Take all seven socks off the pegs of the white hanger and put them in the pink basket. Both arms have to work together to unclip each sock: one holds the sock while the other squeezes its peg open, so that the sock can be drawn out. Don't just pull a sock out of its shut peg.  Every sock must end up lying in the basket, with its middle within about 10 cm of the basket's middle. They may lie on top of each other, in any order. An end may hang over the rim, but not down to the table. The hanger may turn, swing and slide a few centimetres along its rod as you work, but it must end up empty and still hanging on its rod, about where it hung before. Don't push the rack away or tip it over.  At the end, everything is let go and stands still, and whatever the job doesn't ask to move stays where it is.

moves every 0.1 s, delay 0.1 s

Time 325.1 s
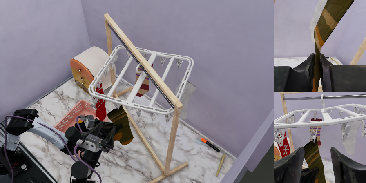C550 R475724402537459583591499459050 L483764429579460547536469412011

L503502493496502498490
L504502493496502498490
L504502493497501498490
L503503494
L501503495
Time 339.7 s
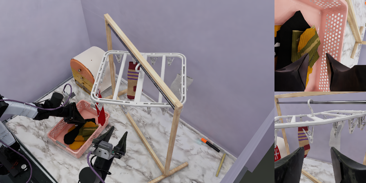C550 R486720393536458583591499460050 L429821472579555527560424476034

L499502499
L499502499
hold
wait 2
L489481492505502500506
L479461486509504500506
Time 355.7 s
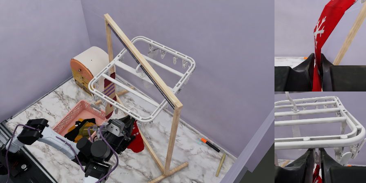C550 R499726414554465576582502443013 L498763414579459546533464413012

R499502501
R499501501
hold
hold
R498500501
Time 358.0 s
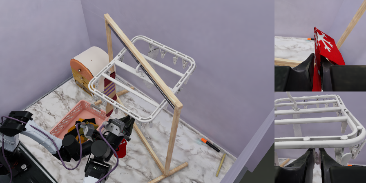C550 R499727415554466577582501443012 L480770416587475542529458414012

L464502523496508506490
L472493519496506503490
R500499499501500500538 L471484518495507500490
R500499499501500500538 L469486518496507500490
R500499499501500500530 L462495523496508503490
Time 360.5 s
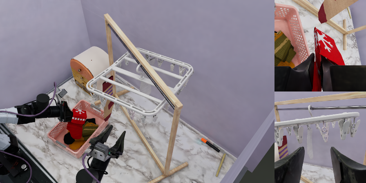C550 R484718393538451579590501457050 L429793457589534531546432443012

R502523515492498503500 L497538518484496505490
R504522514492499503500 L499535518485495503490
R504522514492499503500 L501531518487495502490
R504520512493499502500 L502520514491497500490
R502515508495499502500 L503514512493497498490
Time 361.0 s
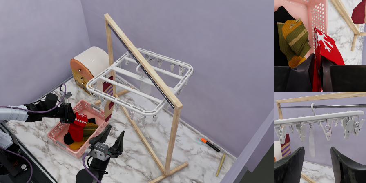C550 R484720395536454581591500459050 L427810464581551528558428462012

R501506502 L504511511495497498490
R500499498 L503515510495497499490
R500495497 L502515510495497500490
R500495497 L502509509496497499490
R500495497 L502504509498498497490
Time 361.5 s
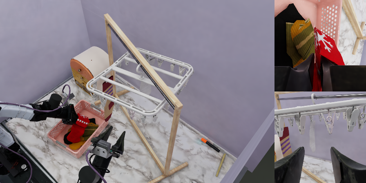C550 R484724397537459584592500460050 L428819468579556527562426472012

R499495497 L503502508498498497490
R499496498 L503501508499498497490
R499497499 L502503508499498498490
R499497499 L502502508499498498490
R499497499 L502500507500499497524
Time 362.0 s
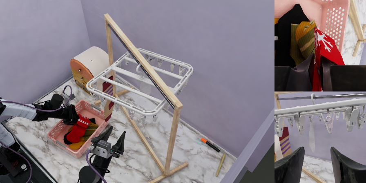C550 R484724397537459583591500460050 L428822469578557527563426476012

R499497499 L502497506500499497524
R500497500 L502494505501500497521
R500497499 L502494504501500497500
R500497499 L502494504
R500496498 L502494505
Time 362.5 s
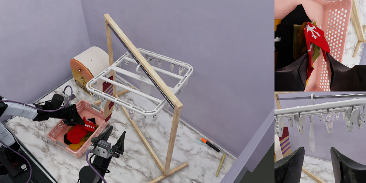C550 R484724397537459583591500460050 L428822470578557526563426477034

R501497499 L501495504
R501497499 L501496503
R500498499 L501497501
R499498499
hold
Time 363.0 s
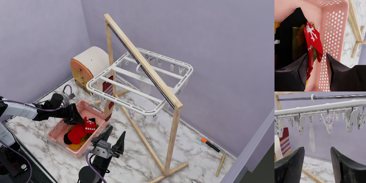C550 R484724396537458583591500460050 L429821471579555527561424476034

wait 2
L490480493504501500506
L479460486509503500506
L479449485516506500511
L483449487522508500507
L492471491524509502511
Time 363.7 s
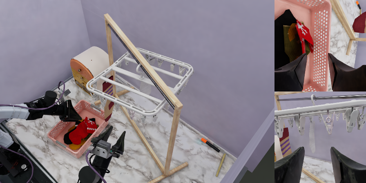C550 R484724396537458583591500460050 L425807468583547530555423467043

L498486495524508504507
L504488497527507501510
L507485499529506498506
L509482500531505494508
L510483501532503493500
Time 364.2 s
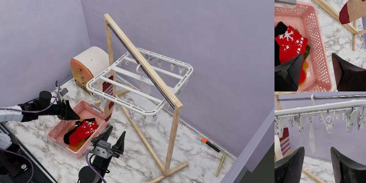C550 R484724396537458583591500460050 L426800465587537532549435442057

L511481501532501491506
L513477501533500490500
L514471502533498489500
L515467503533496489500
L517466503532493489500
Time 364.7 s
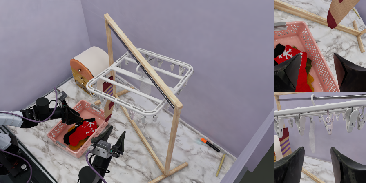C550 R484724396537458583591500460050 L432793462592514536538456419063

L518466502531491489500
L520464501530488489500
L521462501529486488500
L523456501529484487500
L525448502528483486500
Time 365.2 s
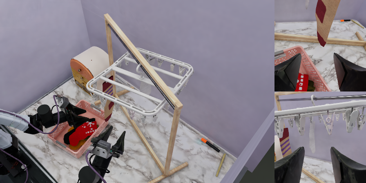C550 R484724396537458583591500460050 L440787458591494541539478410063

L527438502528482483500
L526434500528481482500
L515449502520484486500
L504466504513488491500
L495477507506491494500
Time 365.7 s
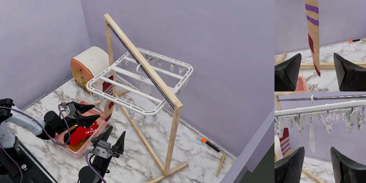C550 R484724396537458583591500460050 L453773455583469546548499412063

L495483507503494496500
L497488505502495498500
L499491503502496499500
L499492502501497499500
L500494500
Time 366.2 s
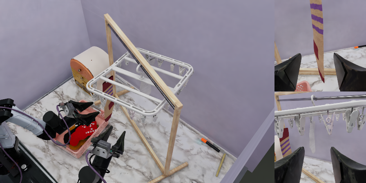C550 R484724396537458583591500460050 L451769456579464550553500415063

L500498499
hold
hold
hold
L513498507
L524496513
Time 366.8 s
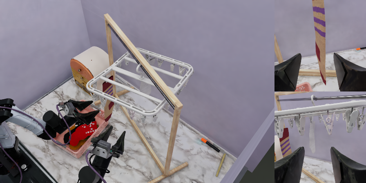C550 R484724396537458583591500460050 L451768457578463551555500416063

L532496517
L527508514500502504500
L524515512499503506500
L521514508499503505500
L522510508499503503500
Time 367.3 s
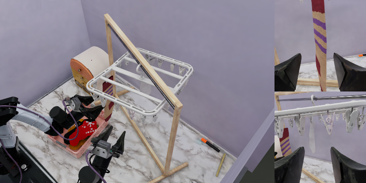C550 R484724396537458583591500460050 L459763462576460552556500417063

L520511508498503503500
L518513507498503504500
L515513507498503504500
L515512506498503503500
L514513506498503503500
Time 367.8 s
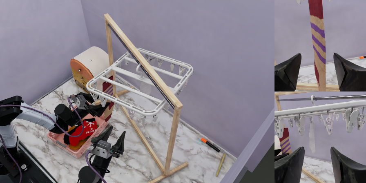C550 R484724396537458583591500460050 L464762465576460551556500417063

L515513506498503503500
L513513505498503503500
L510513504498503503460
L508514502498503503460
L507514502498503503460
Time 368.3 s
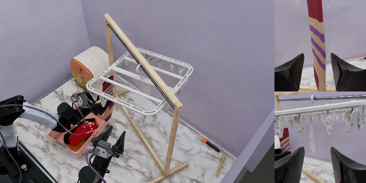C550 R484724396537458583591500460050 L466762466576460551556500417024

L506514502498503503475
L506514502498503503480
L506513502498502503489
L504510500499501503489
L502505499499501502489
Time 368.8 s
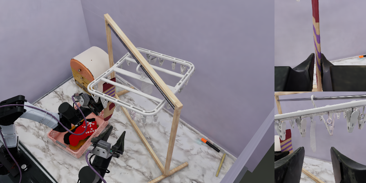C550 R484724396537458583591500460050 L468765467578463550554500416012

hold
L499498500
L499497500
L499496500
L499496500
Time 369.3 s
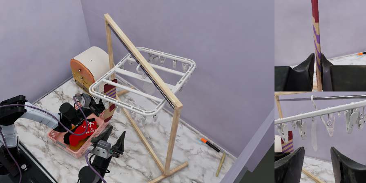C550 R484724396537458583591500460050 L468766466579464550553501415012

L499497500
L499497500
L498497500
L499497500
L499497500
L499497500
L499497500
L499497500
L497492490
L496487481
L495482472500500498490
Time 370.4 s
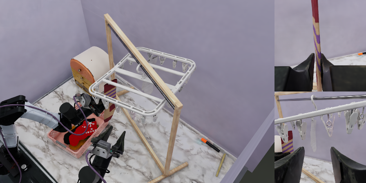C550 R484724396537458583591500460050 L468766466579465550554500416012

L495478467
L496481467500500498490
L498487471500499499490
L501493472499499499490
L503496472499499499490
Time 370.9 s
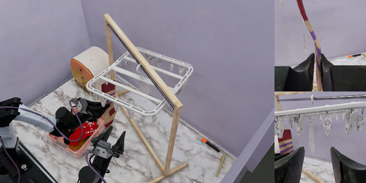C550 R484724396537458583591500460050 L468759452579462548551497414012

L505498472498499499490
L507500473497500498490
L512505473497500498490
L516511472496501498490
L522517470495501498490
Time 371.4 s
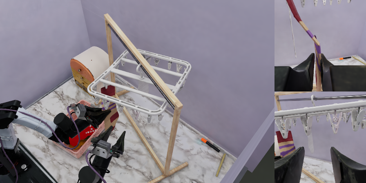C550 R484724396537458583591500460050 L471756441578460547548491413012

L524519468494502498490
L528518468492503496490
L531518468491504495490
L534518471490505494490
L532518475490506494490
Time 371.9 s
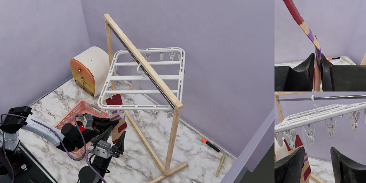C550 R484724396537458583591500460050 L482759429578460547544482412012

L524517483492505496490
L520516486492505497490
L519516487493504498490
L520516486493504498490
L516518488495504500490
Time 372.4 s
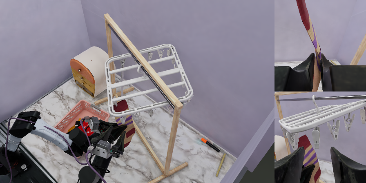C550 R484724396537458583591500460050 L489760425577458547539472412012

L515521490496503501490
L513521491497503502490
L515519491497503501490
L515520491497503502490
L515520491497503502490
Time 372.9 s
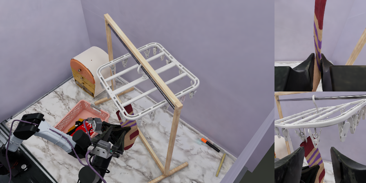C550 R484724396537458583591500460050 L493760423577457547535466413012

L515521491497503502490
L512520492498503503490
L510520493498502503490
L507520493499502504490
L507518494500502504490
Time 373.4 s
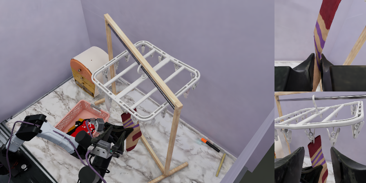C550 R484724396537458583591500460050 L495761423577457547533463413012

L506519494500501504490
L506518494500501504490
L506517495500501504490
L504513496
L502506498
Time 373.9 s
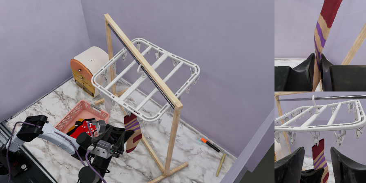C550 R484724396537458583591500460050 L497766421579460547533464413011

hold
L499498501
L499498501
L499498501
L499498501
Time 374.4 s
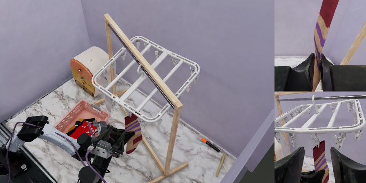C550 R484724396537458583591500459050 L497766421579460546533464413011

L499498501
L499498501
L499498500
L499498501
L499498500
R503506514496503501500 L499498500
R506512528492505502500
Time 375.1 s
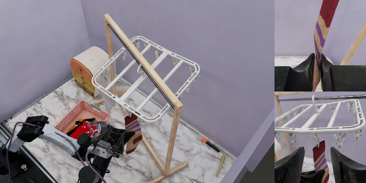C550 R484724396537458583591500459050 L497766421579461547534464413011

R507515536490506502500 L499498500
R514520543488507502500
R518519541490508501500 L499498500
R517511535493508500500
R511503523496505500500
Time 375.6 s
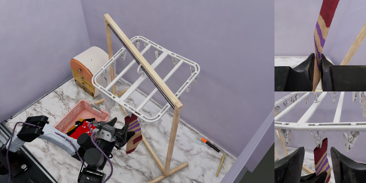C550 R489732414543473586589497454050 L497766421579461547534464413011

R508494516501503499500
R508490513503502498500
R509492515503502498500
R509494515502502498500
R508493512502502498500
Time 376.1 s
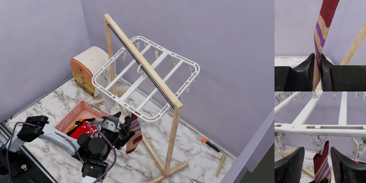C550 R491733421545475586588496453050 L497766421579461547534464413011

R507490508503502498500
R507489506504502498500
R507490506504502498500
R508492506503502499500
R508492505503502499500
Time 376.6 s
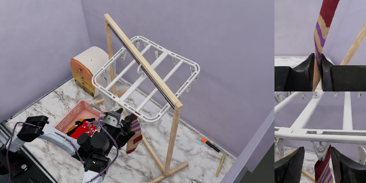C550 R493733425545475586588496453050 L497766421579461547534464413012

R507491502503501499500
R505492500503501498500
R503492499503501499500
R502493500503501499500
R502493500503501499500
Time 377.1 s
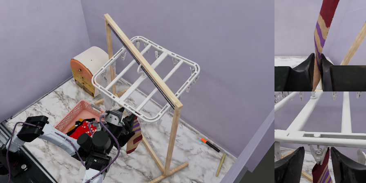C550 R494732425546474585587496452050 L497766421579460547533464413012

R502493500503501499500
R501494500
R501495499
R501497499
R501498500
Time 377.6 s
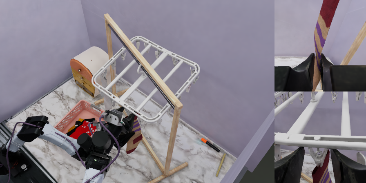C550 R494731425546472584587496451050 L497766421579460547533464413012

hold
hold
hold
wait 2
R500499499500500499460
R500499499500500499460
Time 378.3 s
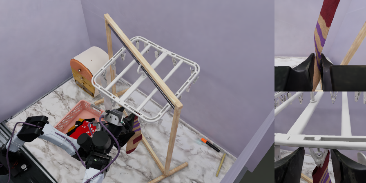C550 R495731425546472584587496451044 L497766421579460547533464413012

R500499499500500500470
R500501500500500500494
R499502500500499501495
R499503500
R499503500
